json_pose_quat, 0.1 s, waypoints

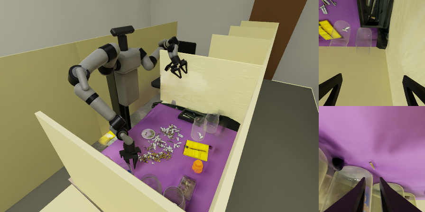R 399 -439 54, 33 -32 -89, 57 82 -8, 20. L 360 172 343, 57 3 -82, -2 100 3, 89. Camera 785 -761 769, -46 69 -56, 83 56 0
{"right": {"position": [0.399, -0.439, 0.054], "rotation": [0.212, 0.283, 0.929, -0.109], "gripper": 0.020}, "left": {"position": [0.360, 0.172, 0.343], "rotation": [0.300, -0.003, 0.954, 0.015], "gripper": 0.089}}

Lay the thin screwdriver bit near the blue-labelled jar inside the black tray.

{"right": {"position": [0.402, -0.443, 0.044], "rotation": [0.214, 0.281, 0.929, -0.106]}}
